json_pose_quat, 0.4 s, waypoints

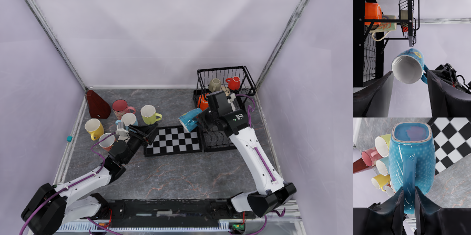R 325 -128 298, 60 23 -77, -58 -54 -61, 15. L 310 56 248, 87 -49 -1, 1 0 100, 48. Camera -94 -40 981, 53 0 -85, 0 -100 0
{"right": {"position": [0.325, -0.128, 0.298], "rotation": [0.247, -0.846, 0.410, -0.234], "gripper": 0.015}, "left": {"position": [0.310, 0.056, 0.248], "rotation": [0.609, 0.613, 0.358, 0.354], "gripper": 0.048}}

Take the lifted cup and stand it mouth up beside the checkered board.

{"right": {"position": [0.327, -0.088, 0.314], "rotation": [0.284, -0.824, 0.464, -0.160], "gripper": 0.000}, "left": {"rotation": [0.610, 0.612, 0.358, 0.354]}}
